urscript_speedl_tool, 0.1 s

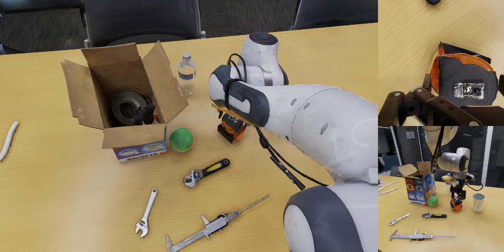R 144 802 427, -9 98 -15, -87 -1 50, 88. Camera 866, 0 89 46, 100 0 0

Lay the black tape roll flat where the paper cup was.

speedl(in_tool([0.000, 0.000, 0.000, 0.00, 0.00, 0.00]), a=5)
rq_move(1)
